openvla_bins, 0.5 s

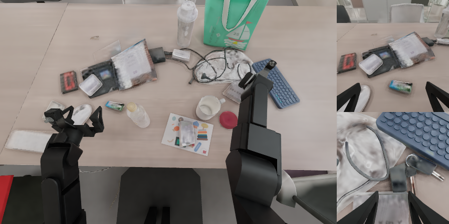R 388 -129 638, 35 -17 92, 79 59 -19, 45. L -292 -9 469, 2 -79 61, 100 1 -2, 99. Camera 625, -1 -29 -96

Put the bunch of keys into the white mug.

128 127 128 128 128 128 113 128 128 128 128 128 128 253
